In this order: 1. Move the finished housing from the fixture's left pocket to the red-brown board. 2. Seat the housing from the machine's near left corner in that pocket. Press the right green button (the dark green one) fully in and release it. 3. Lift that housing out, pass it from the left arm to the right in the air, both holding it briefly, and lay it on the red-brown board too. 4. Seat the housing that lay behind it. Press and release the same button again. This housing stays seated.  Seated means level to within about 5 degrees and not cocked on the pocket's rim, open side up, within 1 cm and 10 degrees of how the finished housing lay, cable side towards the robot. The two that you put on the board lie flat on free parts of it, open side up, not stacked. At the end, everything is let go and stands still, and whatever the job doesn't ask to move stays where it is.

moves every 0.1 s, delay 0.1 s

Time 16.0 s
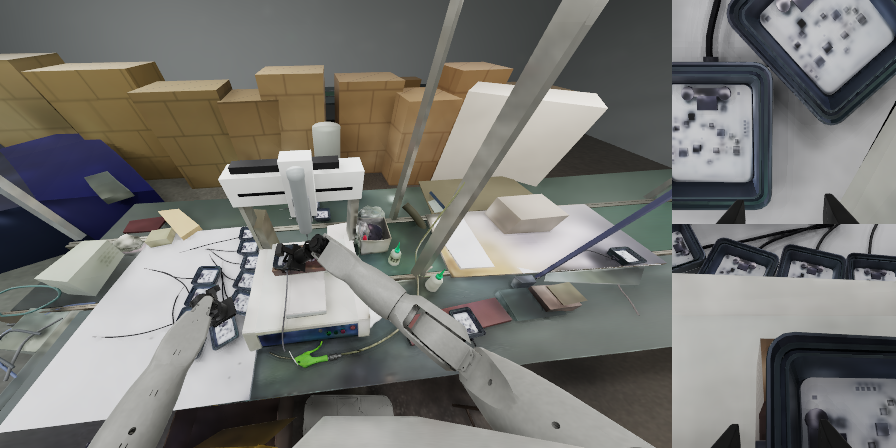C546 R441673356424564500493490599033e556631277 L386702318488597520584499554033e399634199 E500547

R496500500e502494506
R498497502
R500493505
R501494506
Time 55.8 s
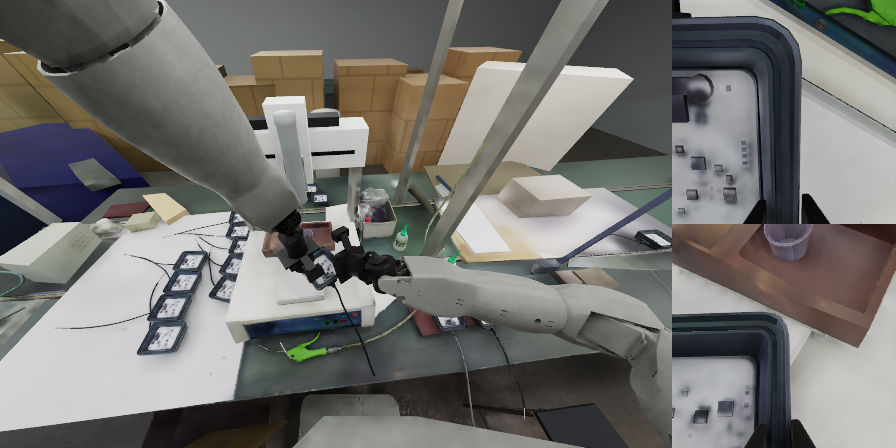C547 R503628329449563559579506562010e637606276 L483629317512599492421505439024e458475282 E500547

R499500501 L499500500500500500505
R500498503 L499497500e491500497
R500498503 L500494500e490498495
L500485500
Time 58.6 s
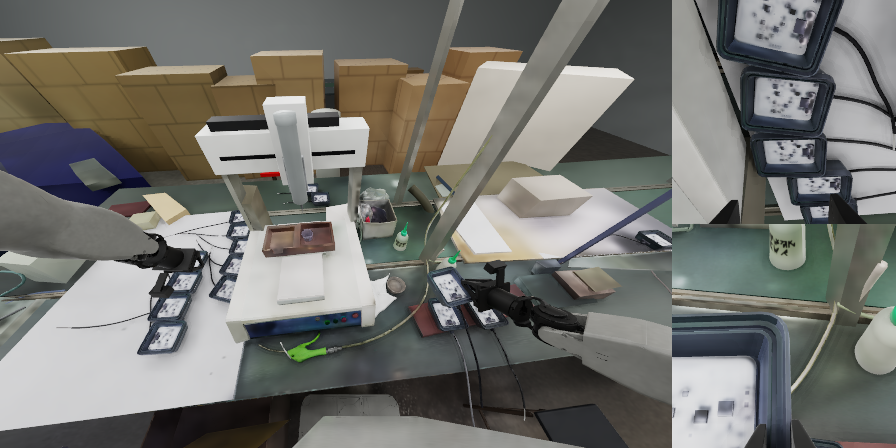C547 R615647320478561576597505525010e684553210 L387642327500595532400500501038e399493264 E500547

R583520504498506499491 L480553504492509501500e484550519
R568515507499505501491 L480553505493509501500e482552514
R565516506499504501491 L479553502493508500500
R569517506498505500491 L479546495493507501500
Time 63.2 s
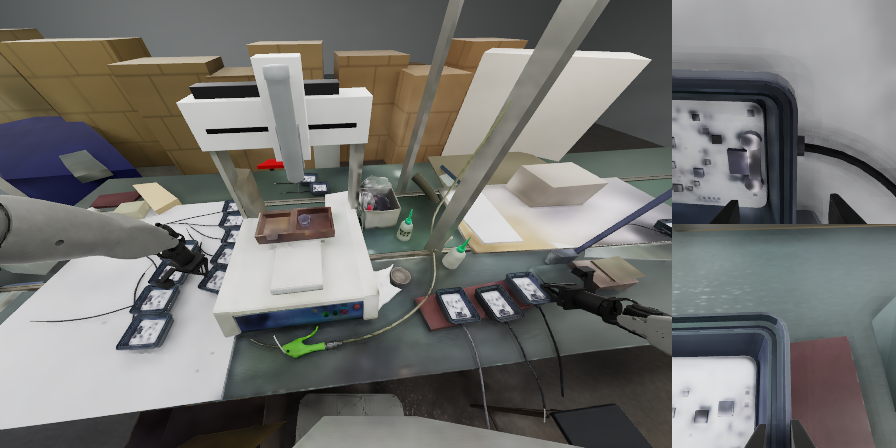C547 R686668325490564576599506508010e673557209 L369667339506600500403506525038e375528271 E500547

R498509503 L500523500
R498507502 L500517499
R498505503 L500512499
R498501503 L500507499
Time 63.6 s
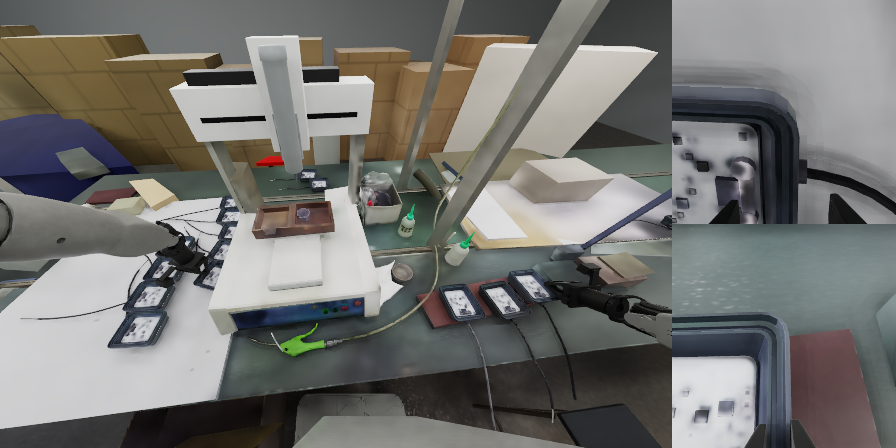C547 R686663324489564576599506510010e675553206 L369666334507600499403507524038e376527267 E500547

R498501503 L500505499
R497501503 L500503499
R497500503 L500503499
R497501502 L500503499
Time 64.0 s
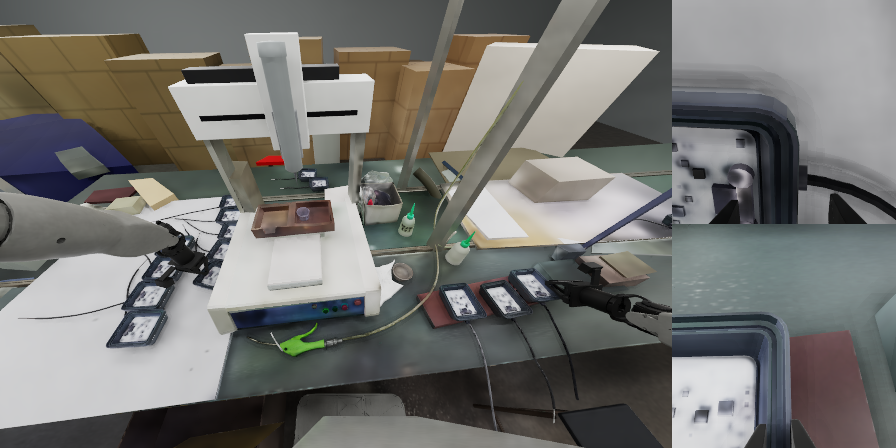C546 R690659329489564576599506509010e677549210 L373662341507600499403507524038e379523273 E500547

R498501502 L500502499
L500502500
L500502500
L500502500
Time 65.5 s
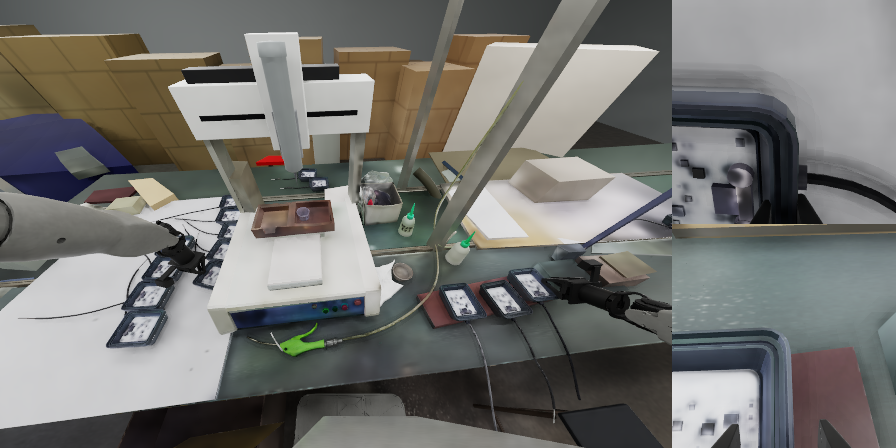C546 R689657330489563577599506509032e677548210 L372662341507600499403507524010e379523273 E500547

R500479499 L498488499
R501469500 L497474499502500500490
R501463500 L497463502504500500490
R485471494500498500500 L497454505506498500490
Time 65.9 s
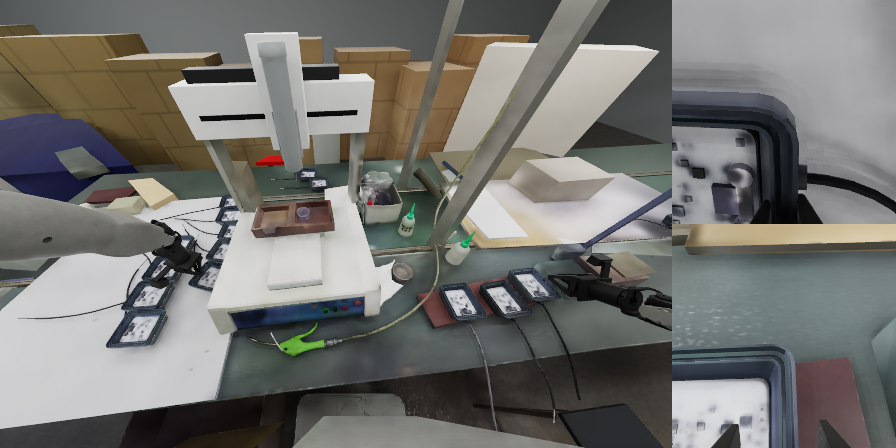C546 R689648330489563577599506509032e677542207 L372657338506600498403506525010e379519270 E500547

R468481488500496500500 L497452505506497500490
R447492483501493500500 L498447503509489500490
R435500479501491500500 L500442501512481499490e492464454
R430504476500491501500 L503435498515473498490e493460445
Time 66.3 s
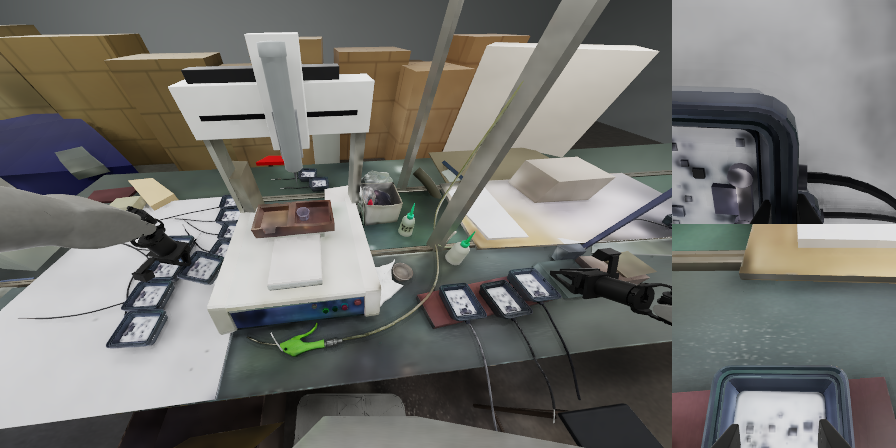C546 R676638327485561578599505515032e676533203 L370642339505600506402504519010e376510261 E500547

R431502476500491501500 L503425496517467498490e496453438
R432502476500491500500e498487501 L509416498518461497490e501449434
R434502476500491500500e498489503 L513410499519458496490e505447434
R459506482499494500500 L512421497516462497490e506453441
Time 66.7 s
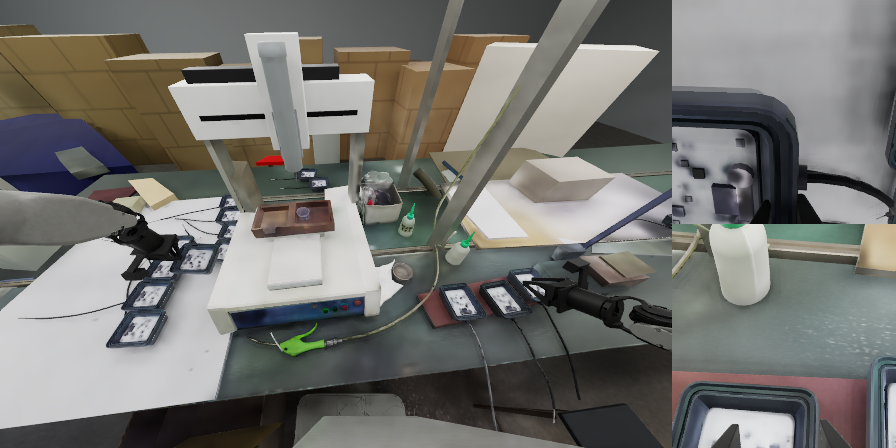C546 R648638319475560576596505527032e675529202 L370630337504599516400504498010e375501250 E500547

R458505483500495501500 L523418497514458496490e513450447
R450503482501494500500 L535415499512454494490e520447453
R429503475500490501500 L551418503509452492490e526448466
R454503482499494501500 L545435502505462493490e523459476
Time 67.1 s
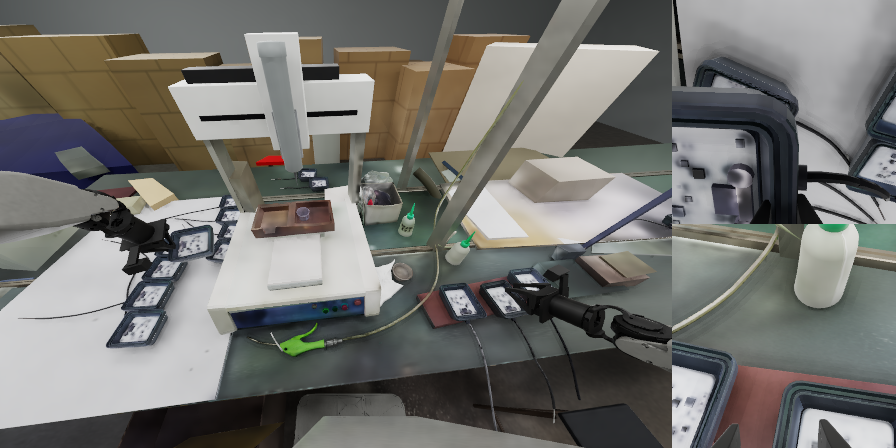C546 R629637313469559575593504536032e675527202 L376614338500596528406510466010e377491241 E500547

R457504484499495501500 L553442502502463492490e526462487
R448504482500494500500 L563453506499464491490e527468501
R456503484500494501500 L549468506498475494490e521479505
R450503483499493502500 L554474509497475494490e521483513
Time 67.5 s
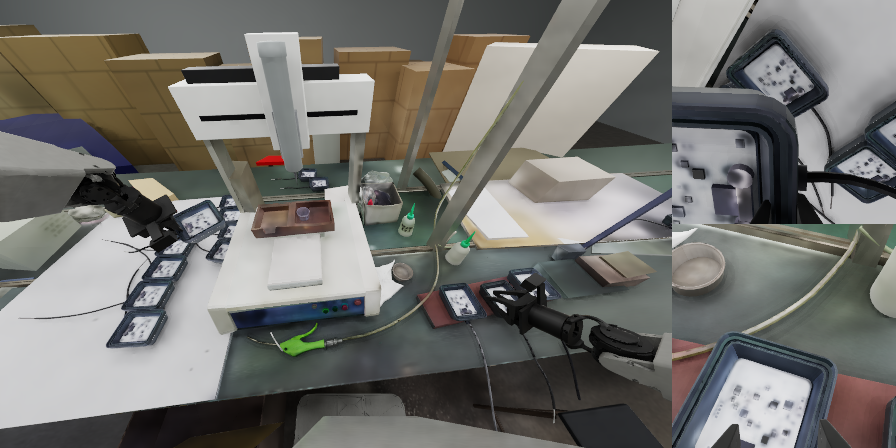C546 R611637307463558572590503544032e676529204 L393598340497596529429518432010e384481238 E500547

R447504482500493500500 L556483512496474494490
R432502476500491501500 L559490516495474494490
R423502474500490503500 L560499516493473495490
R427502476501490502500 L559503517492473496490
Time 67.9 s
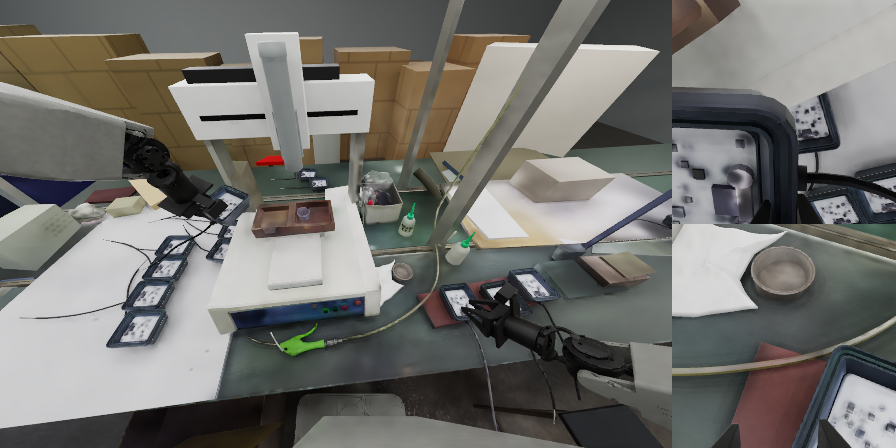C546 R590637300456558569585503552032e677537207 L418590344498598521462519410010e392476247 E500547

R428502476500490502500 L559505520492473496490e522509546
R428501476500491502500 L559505520492473497490e521513546
R427500476501491502500 L546513516494479497490
R426500476501491502500 L530522510495485498490
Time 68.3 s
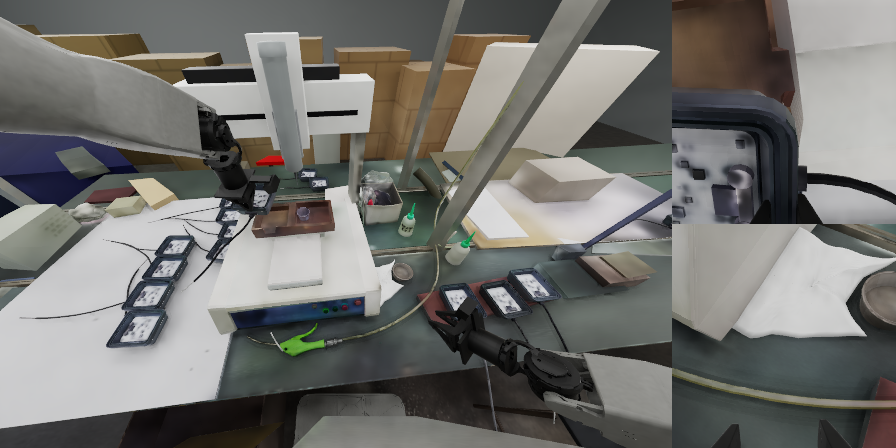C546 R564637292448557564578501562032e677555212 L443590352499599510499510401010e401478264 E500547

R423502479500490502500e481587516 L511524504497493500490
R418503480500489502500e471598516 L502520503
R410507484501487502500e459610520 L498510502
R401509488501485502500e445619525 L499502503
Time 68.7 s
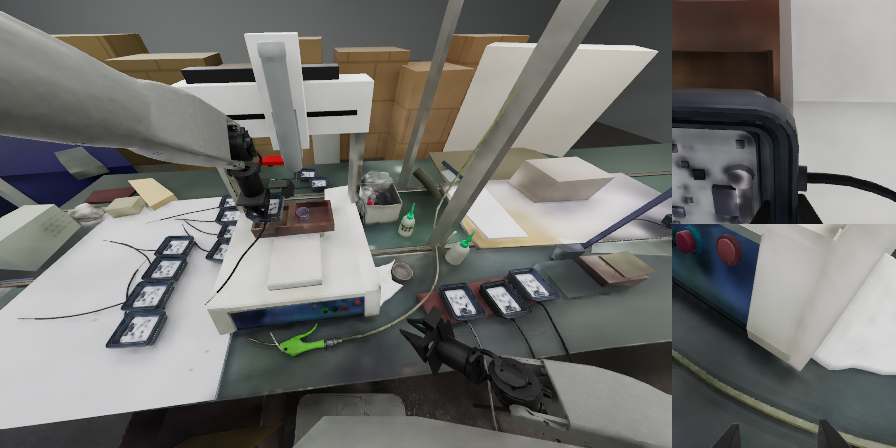C546 R544638287442556559572501570032e673576218 L448598353499600505509505401010e404482272 E500547

R393512496502484502500e432624533 L500498503
R385515502503482501500e419626540 L500498503
R385517505503482501500e415618543 L500498503
R384515507503482501500e411610546 L500499502
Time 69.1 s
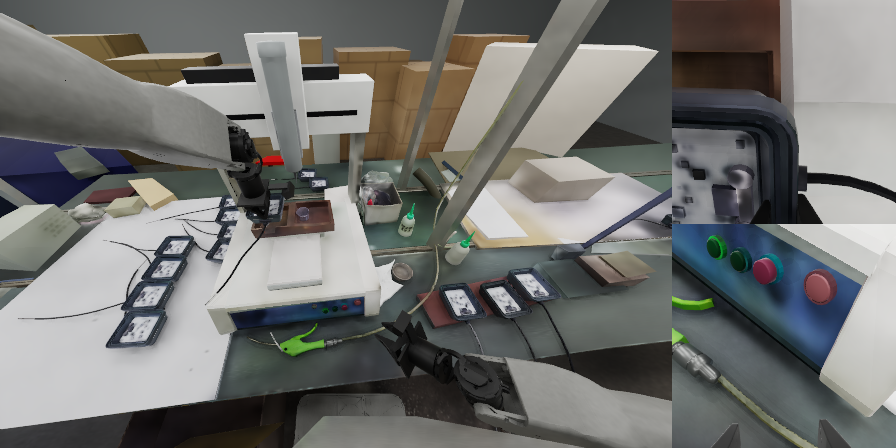C546 R528640286436555554565501576032e664596222 L448599353499600505509505401010e404482272 E500547

R395513506503484501500e418594543
R407510506503486501500e425579540
R424507505502488501500e438562533
R441504503502491501500e452546525
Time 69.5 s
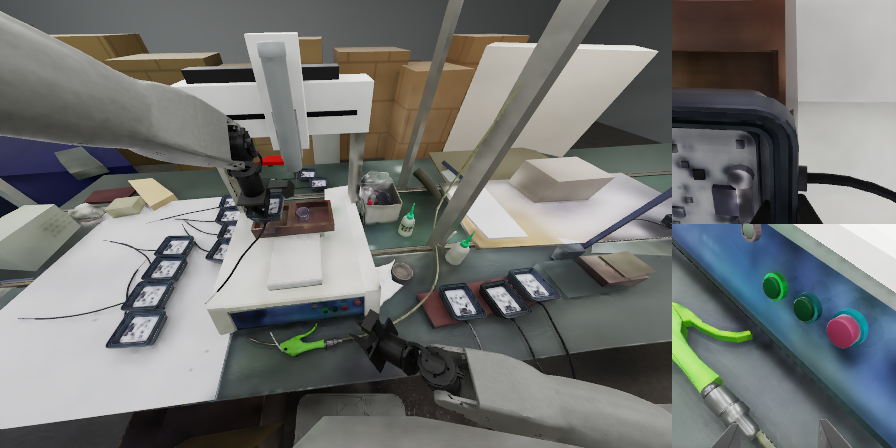C546 R511643288431555548557500582032e652613229 L448598353499600506509506401010e404482272 E500547

R460501502501494501500e466531517
R478500500e482516509
R494501500
R501503500
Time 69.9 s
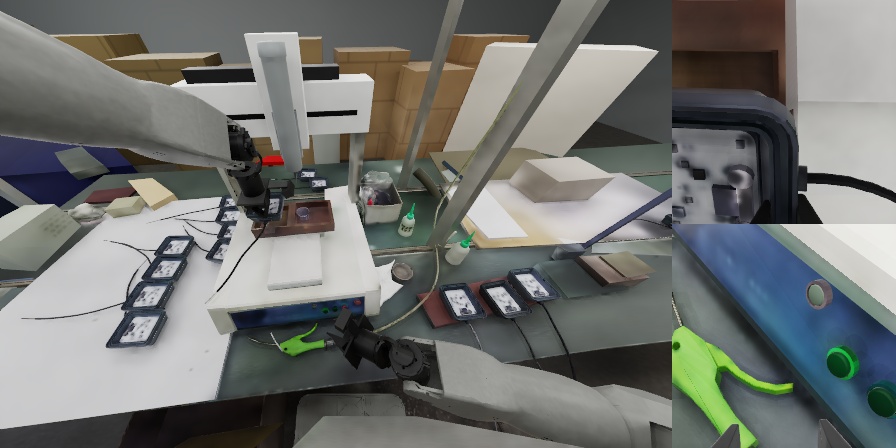C546 R497643288427553543552501586032e641623235 L448598353499600506509506401010e404482272 E500547

R501503500
R501503499
R501503499
R500503500
R500502500
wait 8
R500502500501500500467 L501505502
R500502500500500500467 L502508504500498500490
R500502501500501500482 L503512504
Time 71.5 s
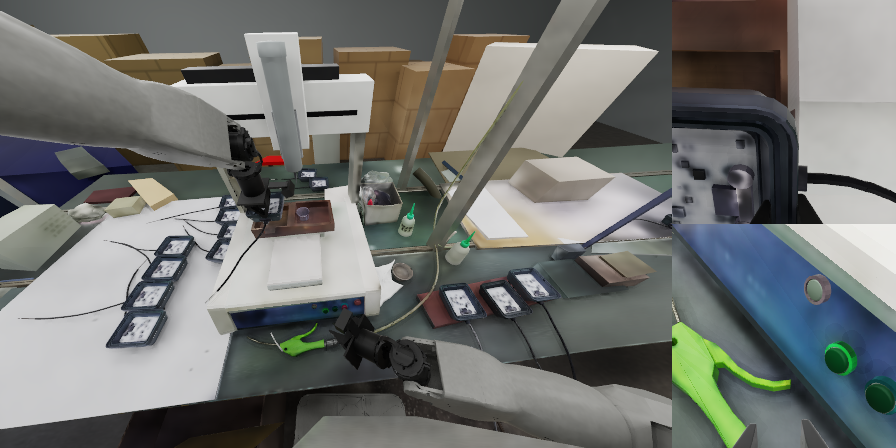C546 R498643288427553544551500586009e641623235 L448598354499600507509507401010e404482273 E500547

R500502502 L502516502
R500503503 L501518499
R501504504500502500500 L501518499
R502504506500504500500 L501517499
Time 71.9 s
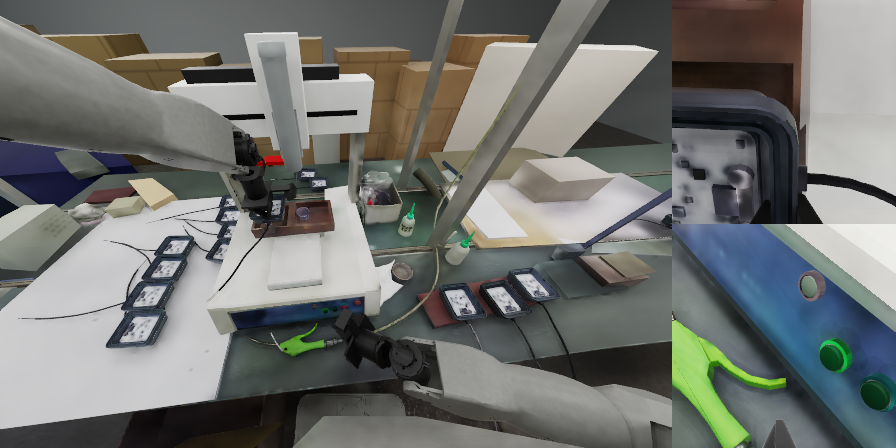C546 R498644289428554545552499585000e641623235 L449603355499600507510507401010e405484275 E500547

R501504507500505500500 L501515500
R501504508499506501500 L500513499
R501505508499507501500 L500512499
R502505509500508500500 L500510499
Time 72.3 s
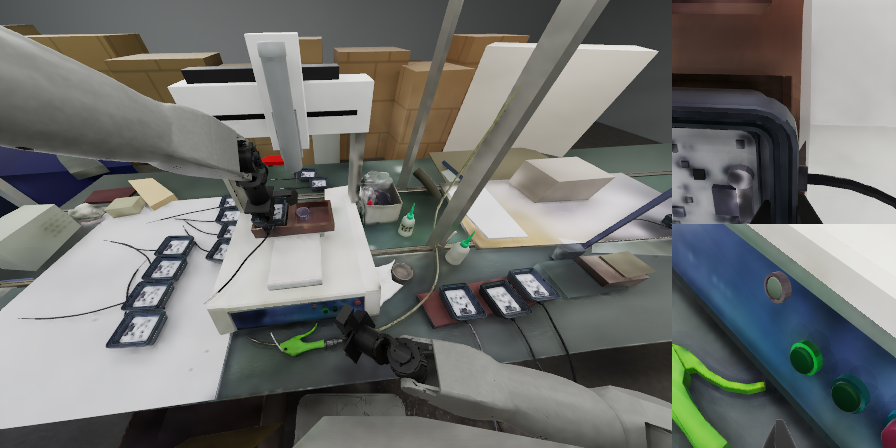C546 R499645293432553550559499581000e640625234 L449607355499600507510507401010e405487277 E500547

R502506508500507500500e494507498 L500508499
R501505506499506501500e495506499 L501505499
R501504507499505501500 L500504500
R500503504500503501500 L500504500
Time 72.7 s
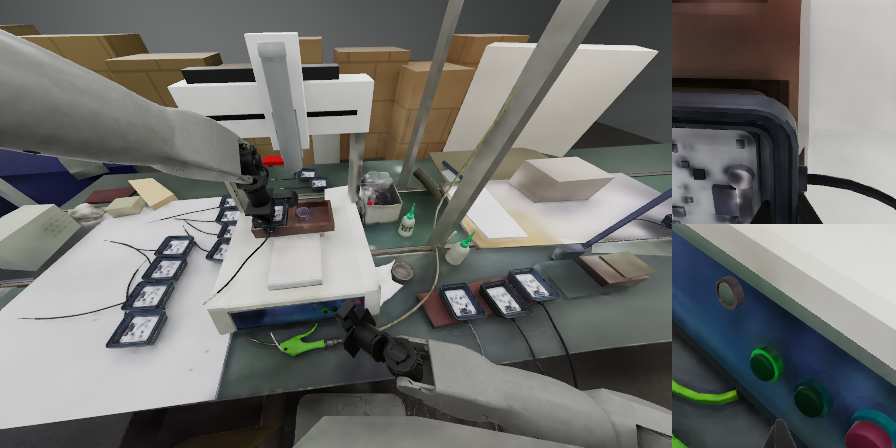C546 R501646297437553557566499575000e638627233 L449608355499600507510507401010e405487278 E500547

R499503502500502501500 L500503500
R500503500 L501503499
R500502499 L501503499
L500503499
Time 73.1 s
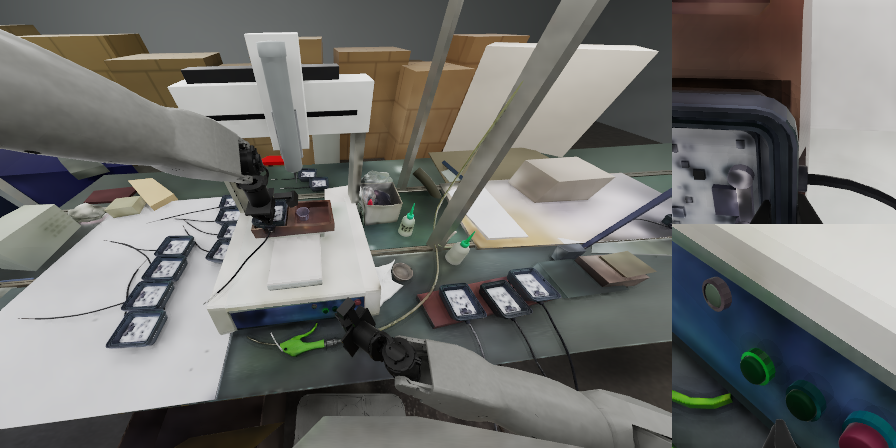C546 R501646298438553558568499573000e637627233 L449608355499600507510507401010e405487278 E500547

L500502499
L500502500e504498501
L501502500
L500502500
L500502499
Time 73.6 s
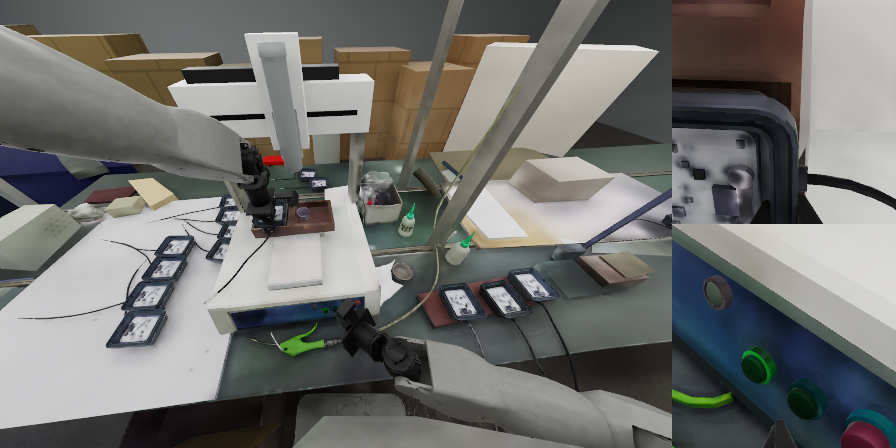C546 R501647297438553558568499573000e637628232 L449608355498600506511507401010e406487278 E500547

L499502499
R500502500 L500503500
R500502500 L500502500
L500502499
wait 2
L500502501500499500524
L500502500500500500524
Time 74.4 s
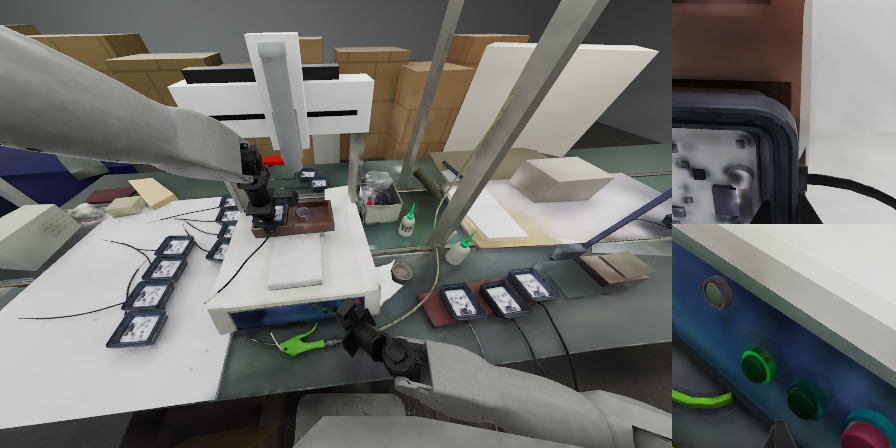C546 R501647297438553558568499573000e637628232 L449608356499600507511507401011e406487278 E500547

R500502500 L500501499500500500519
hold
R500502501 L499499499
L500497500
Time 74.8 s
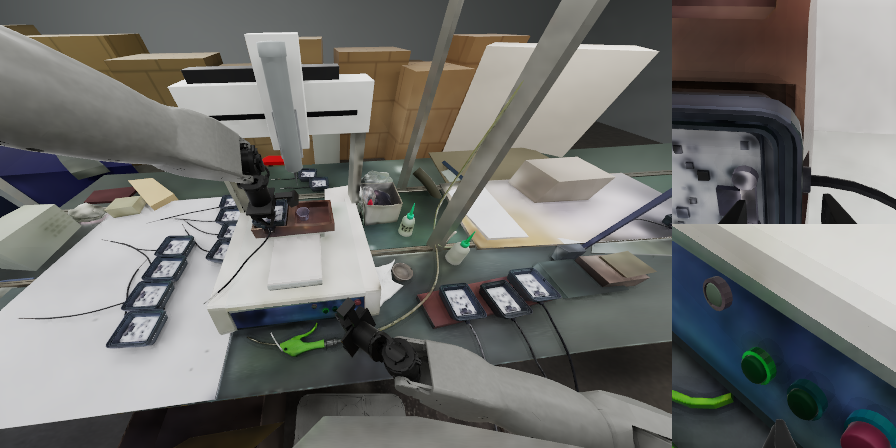C546 R500646297438553558568499573000e637628232 L449608356499600507511507401031e406486278 E500547

R500501502 L500488500
R500502502 L500480500
R500502504 L497472500500500499500
R500502506 L495468499
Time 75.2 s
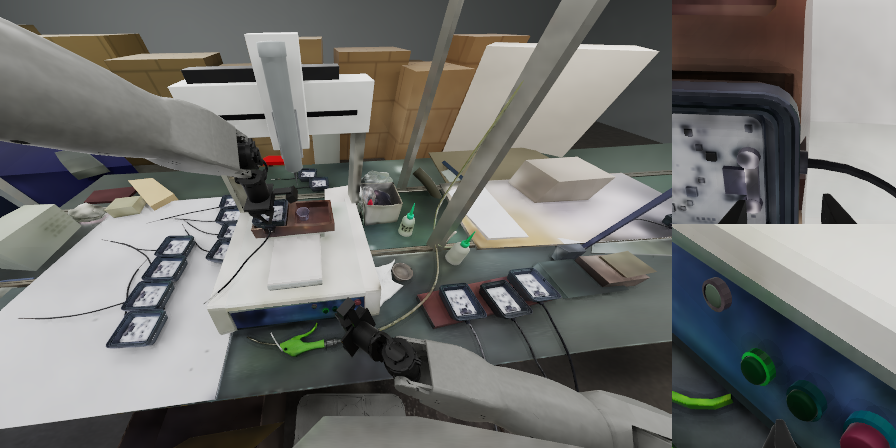C546 R500647298438553558568499573000e637628232 L449603355499600506511506401031e405484276 E500547

R499502507 L488471495498501496500
R499502507 L483475492497501493500
R500502506 L482484493497500493500
R500502506 L485490496498500495500
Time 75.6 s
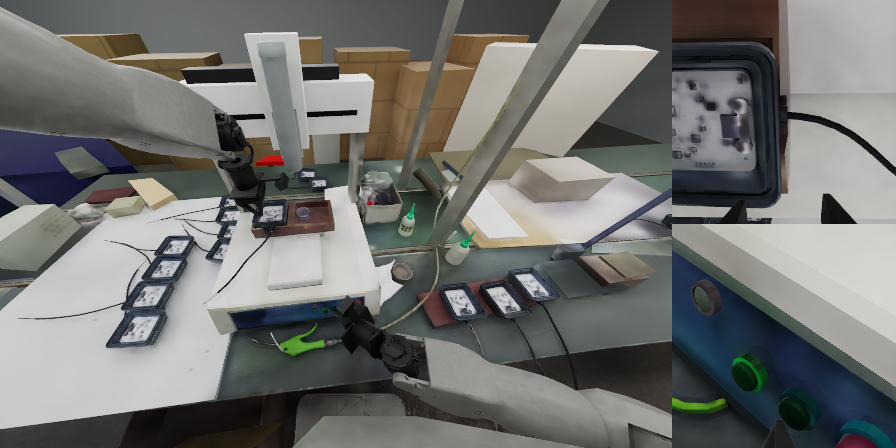C546 R500647299438553558568500573000e636628233 L445593352505600502509502400031e403480269 E500547

R500502506 L493495498
R500502506 L498499499
R500502506
R500502506
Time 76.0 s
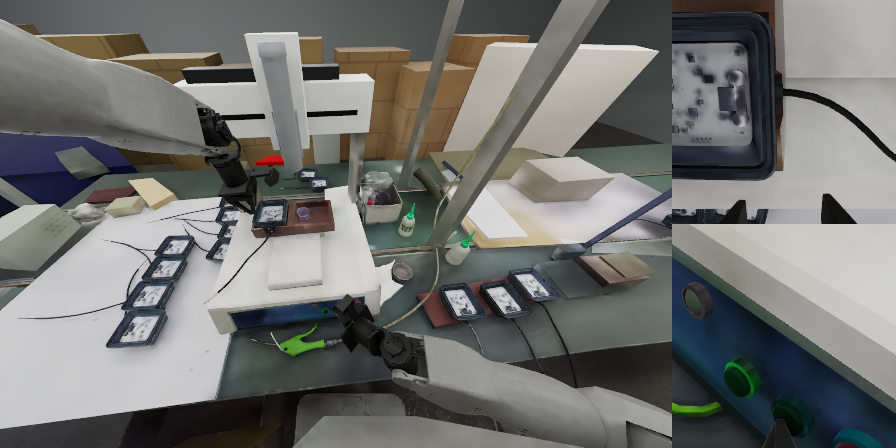C546 R500648300438553558568500573000e636628234 L442591352508600501509500400031e399481266 E500547

R500501505
R500501505e501499507
R501501505e501499507
R501500506
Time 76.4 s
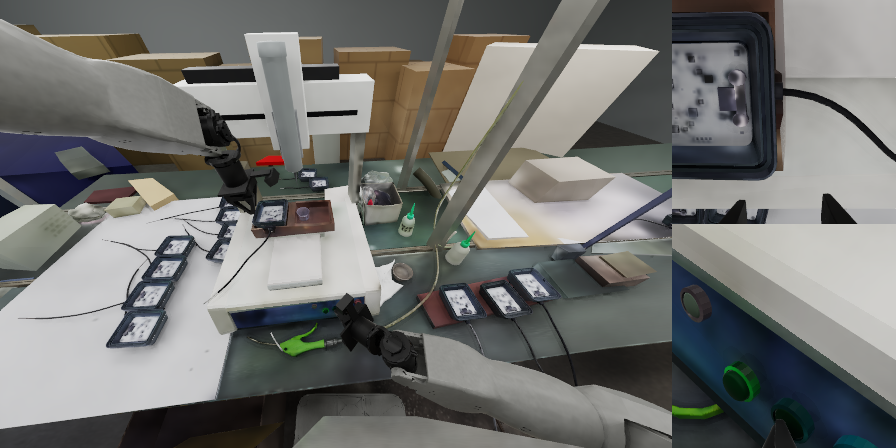C546 R500648300438553557568500574000e636628234 L442591352508600501509500400031e399481266 E500547

R502502503
R502502503
R502502503
R501501503
R501501503
R501501503
R501501503
R501501502
R502501503
R502501503
R501501503
R501501503
R502500500500499499500 L499501497
R503499496 L498501494
R504496488501495500500 L494501486500499499500
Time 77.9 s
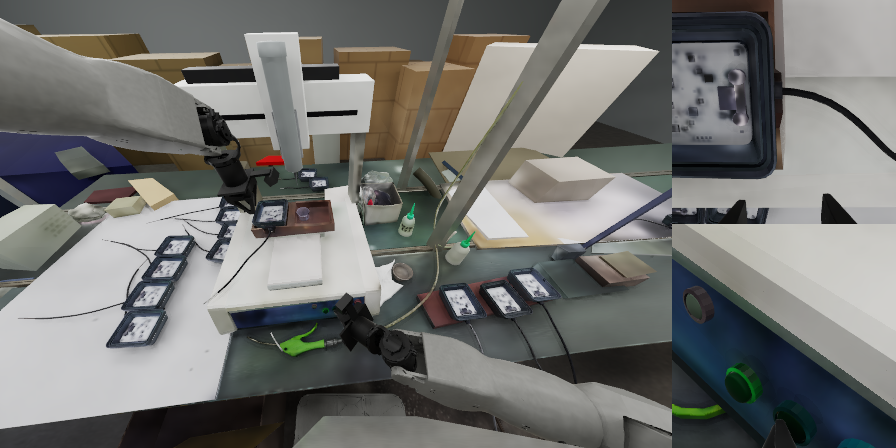C546 R500648300437554556567500574000e637627235 L442590352508600501509500400031e399481265 E500547

R506493480501492500500 L491501480500498497500
R511490474499492499500 L488500473501498496500
R514487473499494499500 L487499471501499496500
R515485469499495500500 L488498468501499496500
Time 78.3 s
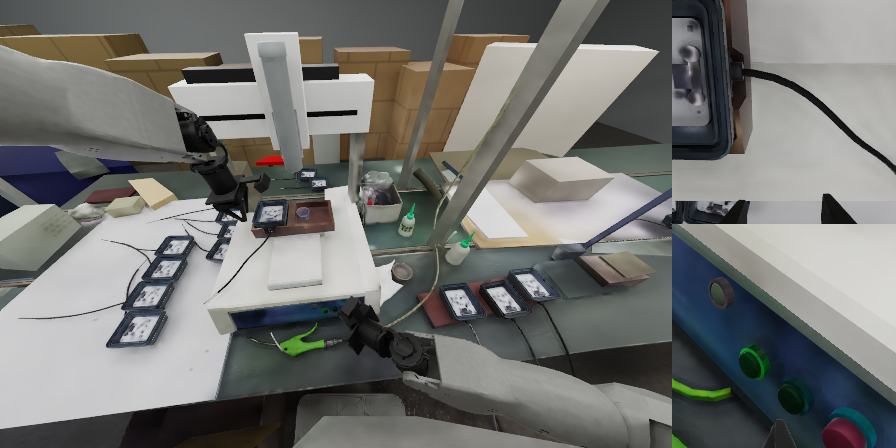C546 R503643296434552554562498578000e643622235 L438590343511599501510500401031e393481257 E500547

R519484470498497500500 L488498469501499495500e471512462
R518486474 L490498470501499495500e472514462
R516489475 L490498472501498495500
R510493482 L492499477501498497500
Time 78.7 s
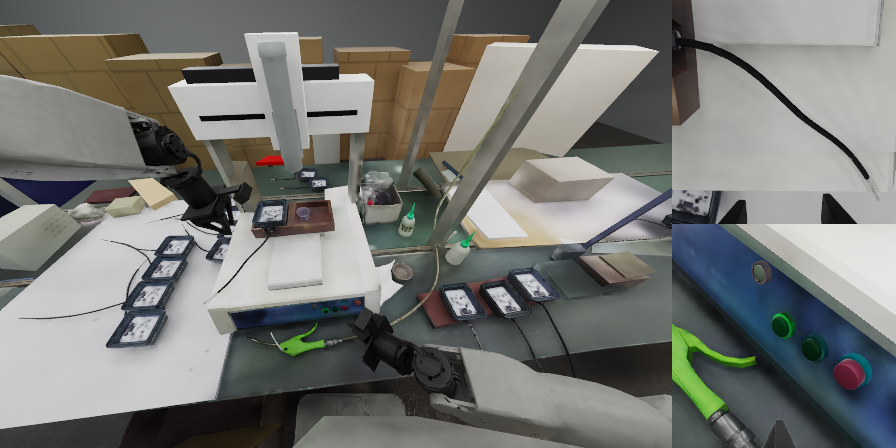C546 R510637287433553552560498580000e651615231 L433590331517599502512500401031e384483244 E500547

R506496486 L494498482501499497500
R502500490 L497498489
R500501492 L497500492
R498501492 L500501496
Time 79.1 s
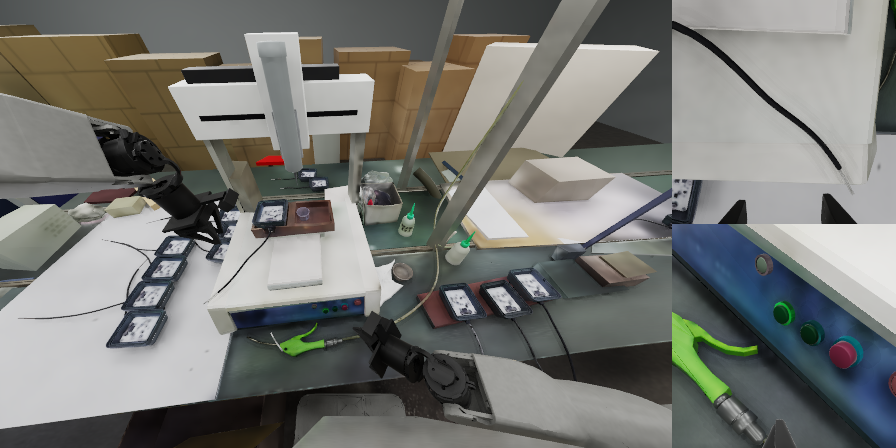C546 R512635285433553552560498580000e654611229 L430589324519598503513500401031e380485235 E500547

R498501493 L501502498
R498502493 L501502500
R498502493 L501502499
R498502494 L500503499
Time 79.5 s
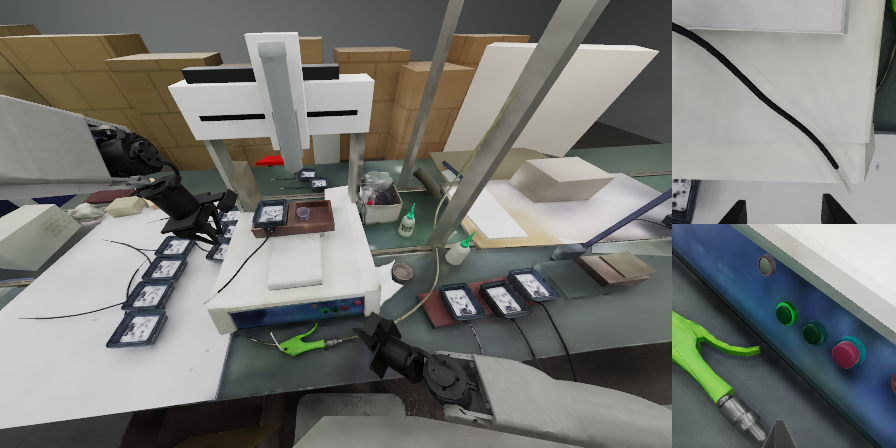C546 R512635285433553551560498580000e654611229 L430589324519598503513500401031e379485234 E500547

R499502497 L500503499
R500501498 L500502500
R500502499 L500502500
R500502499 L500502500
R500502500
L500502500
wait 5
R500501500500500500533
R500501500500500500533
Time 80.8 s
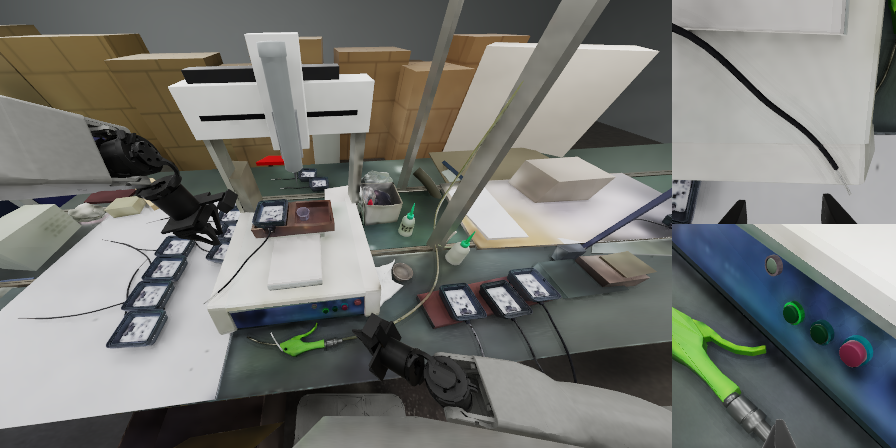C546 R512634284432553550559499581004e654611228 L430589323520598503513500401031e379485234 E500547

R500501500500500500526
R500501500500500500506
hold
hold
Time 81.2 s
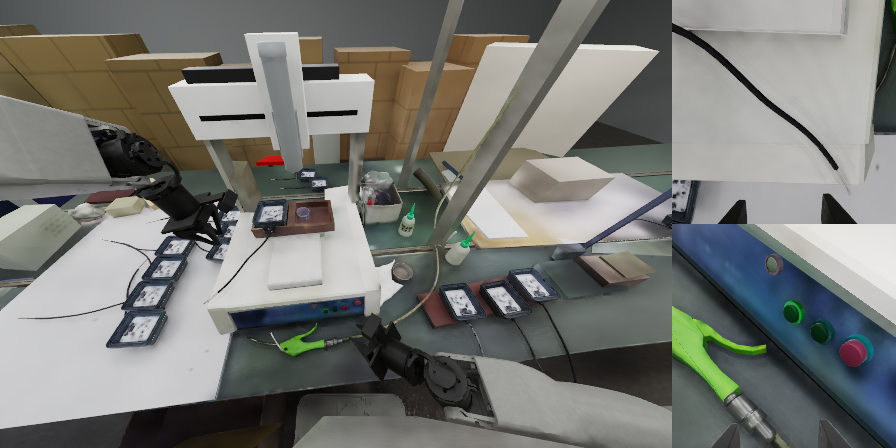C546 R512635284432553550559499581033e654611228 L430589323520598503513500401031e379485234 E500547

hold
hold
hold
hold
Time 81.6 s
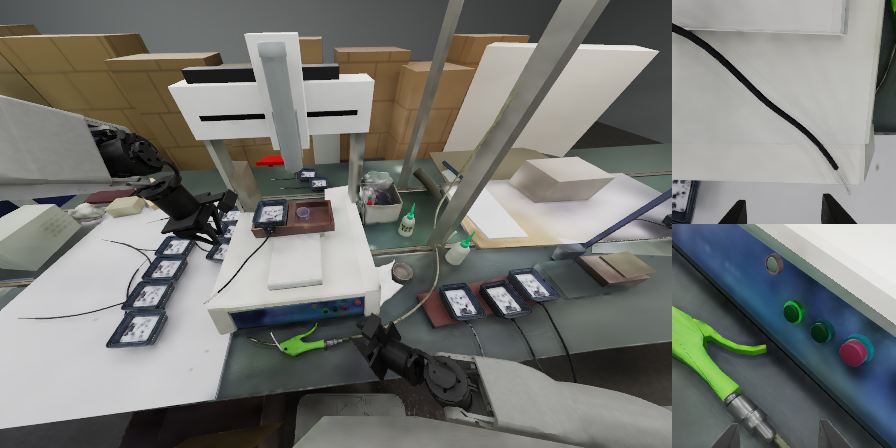C546 R512635284432553550559499581033e654611228 L430589323520598503513500401031e379485234 E500547

hold
hold
hold
hold
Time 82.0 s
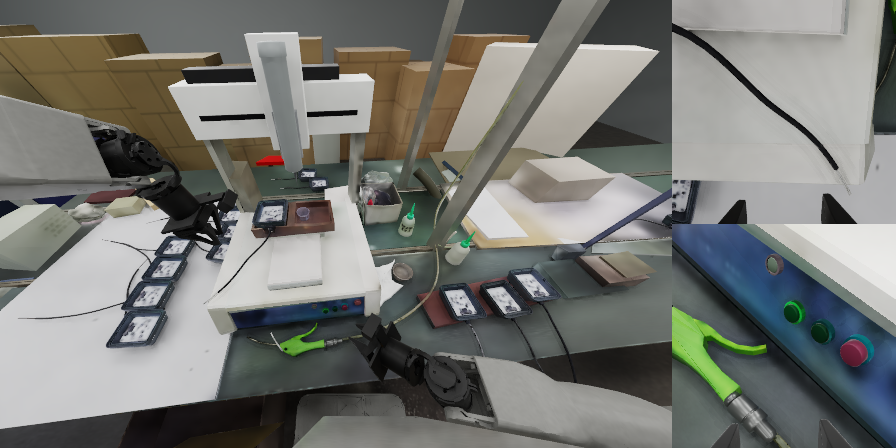C546 R512635284432553550559499581033e654611228 L430589323520598503513500401031e379485234 E500547

hold
hold
hold
hold
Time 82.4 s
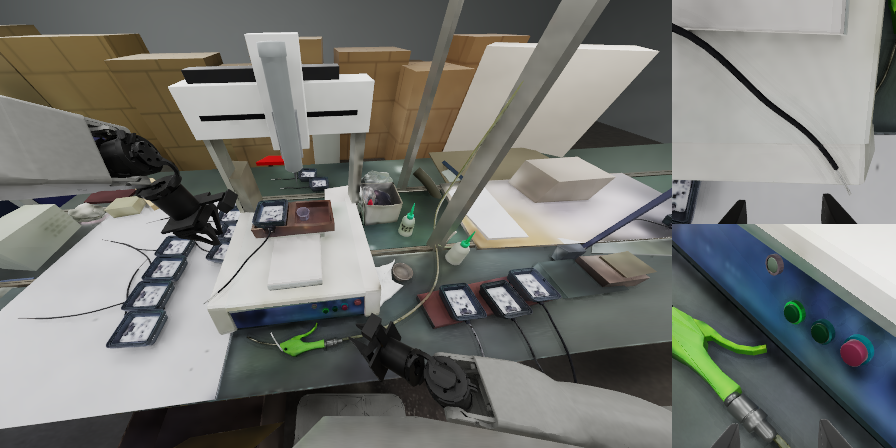C546 R512635284432553550559499581033e654611228 L430589323520598503513500401031e379485234 E500547

done
